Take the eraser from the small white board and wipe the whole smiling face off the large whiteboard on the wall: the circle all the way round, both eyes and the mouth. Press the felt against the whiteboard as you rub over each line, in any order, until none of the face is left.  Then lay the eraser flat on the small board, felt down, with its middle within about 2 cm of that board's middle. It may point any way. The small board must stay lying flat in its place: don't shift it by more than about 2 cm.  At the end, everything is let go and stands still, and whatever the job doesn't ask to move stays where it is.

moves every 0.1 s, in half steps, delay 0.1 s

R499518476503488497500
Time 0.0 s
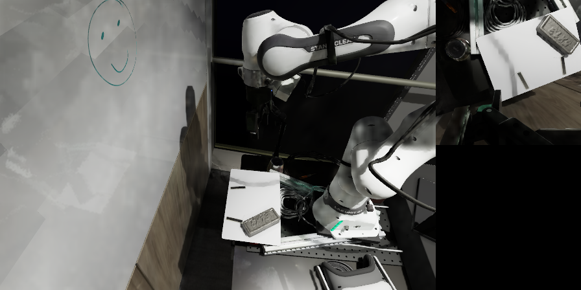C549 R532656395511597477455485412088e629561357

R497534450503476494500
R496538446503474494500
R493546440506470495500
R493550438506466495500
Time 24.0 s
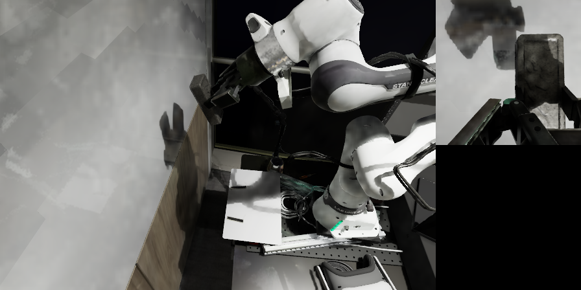C549 R492608378432572512482500402045e654575355

R536596494495500472490
R543600493494500470490
R536576494495500477490
R537576493495498477490
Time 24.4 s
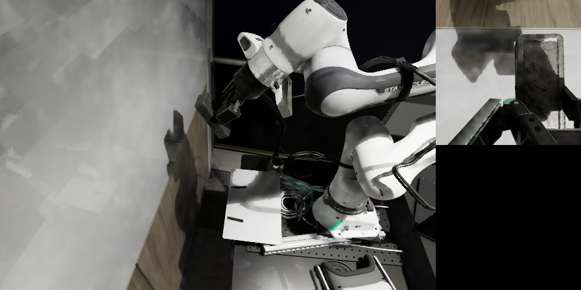C549 R496621377443582511482500402045e652573355

R543580493495498477490
R547590492494498473490
R540572493495500480490
R538574491495500477490
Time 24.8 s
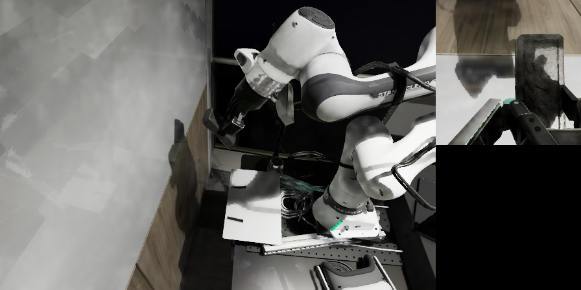C549 R501632376454588509482501402045e650572355

R543580490495500474490
R548590490492498471490
R538572491495498477490
R538576491495498477490
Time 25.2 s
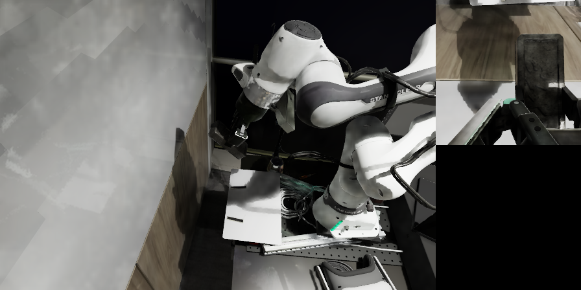C549 R507643376465594507482501402045e648571355

R541580491494500476490
R547590489494500473490
R537572490495500477490
R537576490495500477490
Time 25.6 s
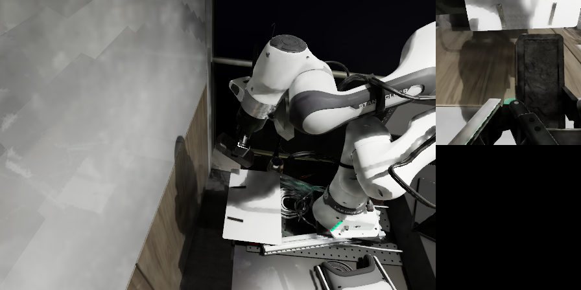C549 R512654375477597505482501402045e644568356

R538580491494500476490
R543590490492500471490
R536574491494500476490
R536576491494498476490
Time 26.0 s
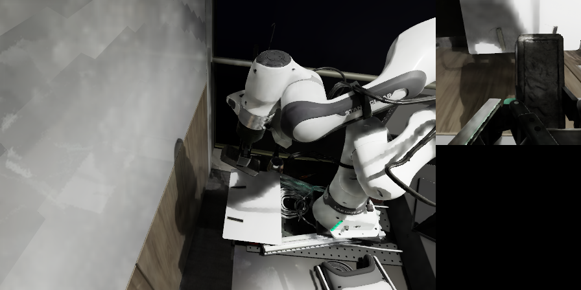C549 R516664374489599503482501402045e638565357

R536580491494498473490
R540590490494500470490
R533574491495500477490
R531578490495500474490
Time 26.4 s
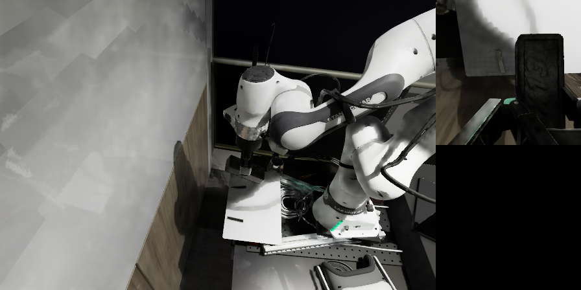C549 R521675373502600500483500401045e629561358

R530582491495500474490
R529590492494500473490
R519572494496500479490
R513576496496500479490
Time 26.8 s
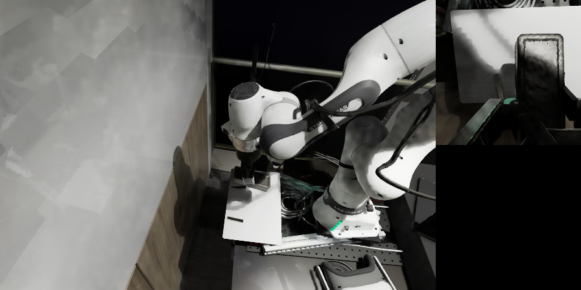C549 R526687372515599498484500401045e617558360

R510580496495500477490
R510592496494500473490
R506576497496500479490
R504582499496500479490
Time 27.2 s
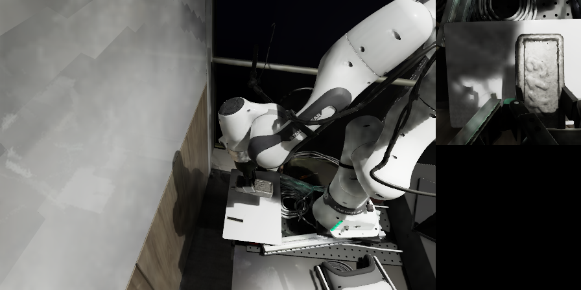C549 R530698372527596495484499401045e603557361

R504586499496500479490
R504584499498502480490
R503586500499502484490
R500584500500500492490
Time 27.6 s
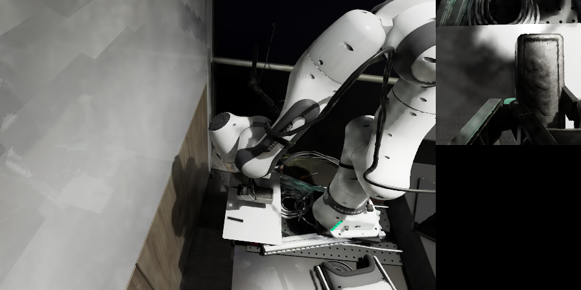C549 R531709371538592493484499401045e586559363

R497572500
R499558499
R497536500501500501525
R497518500501502501525
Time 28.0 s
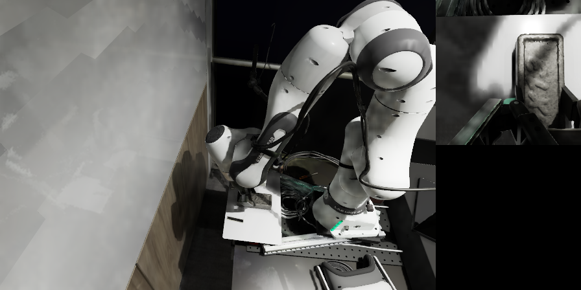C549 R532720371541591492484499401045e574562364

R497506500503502503525
R497504500503500503518
R497502500503500503508
hold
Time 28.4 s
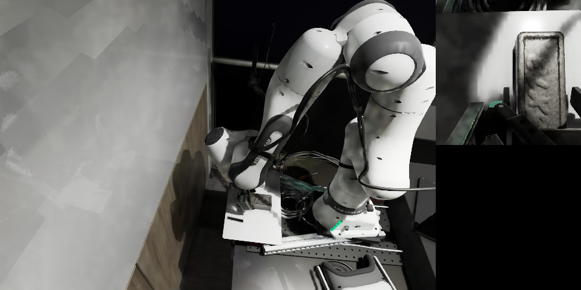C549 R532721371541591492484499401070e572563364

hold
hold
R506500500
R506500500
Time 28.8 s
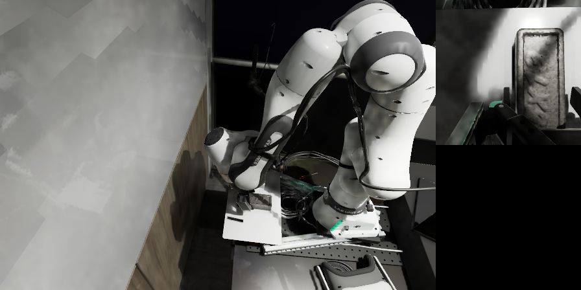C549 R531721371540591493484499401070e572563364

R506500500
R506500500
R499478501501502501518
R494454503500502500518
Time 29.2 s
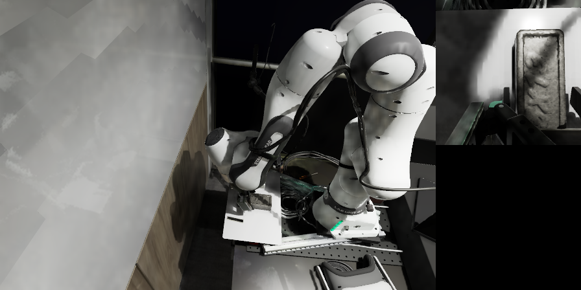C549 R531721371540591493484499401071e572563364

R481416504500500500515
R474380505500500500505
R466356507
R463348510
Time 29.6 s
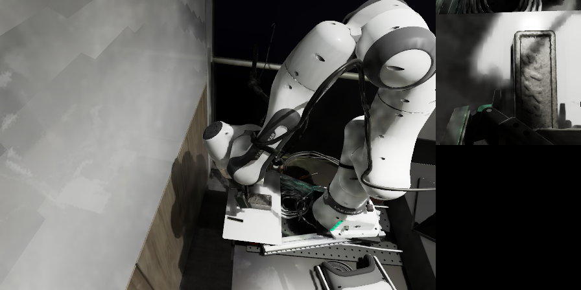C549 R528713371540592492483499401088e578561364

R476386509
R490428507
R503464506
R507482504502498493500
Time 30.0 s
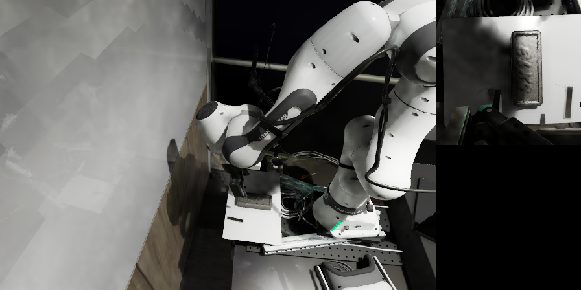C549 R524698372537592492483499401088e589558363

R507486504502498493500
R501488504
R497490503
R496494501
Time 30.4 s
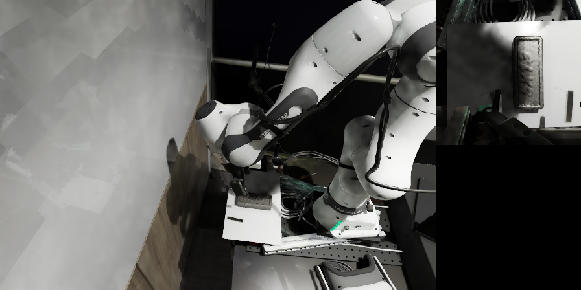C549 R525697372540591493484500401088e589558363

hold
hold
hold
hold
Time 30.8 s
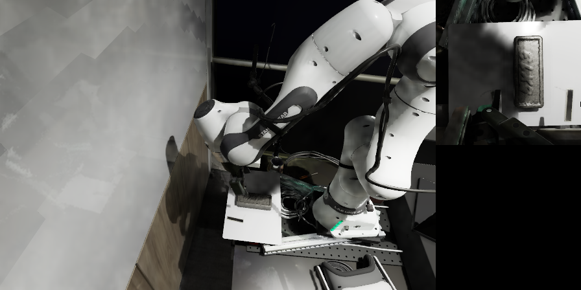C549 R524696373540591493484500401088e589558363

hold
hold
hold
hold
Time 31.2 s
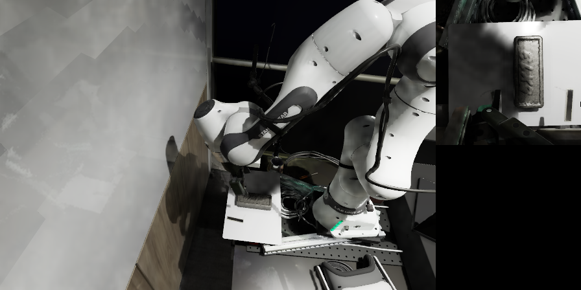C549 R524696373540591493484500401088e589558363

hold
hold
hold
hold
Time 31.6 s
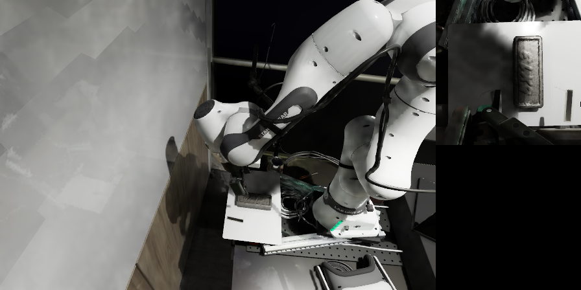C549 R524696372540591493484500401088e589558363

hold
hold
hold
hold
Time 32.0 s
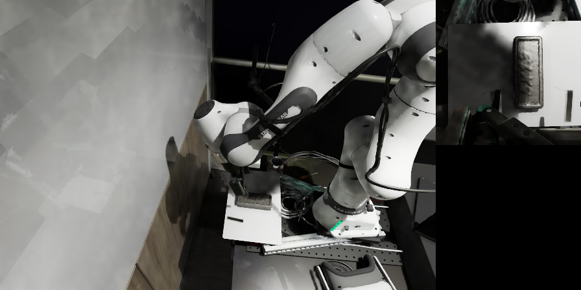C549 R524696372540591493484500401088e589558363

done
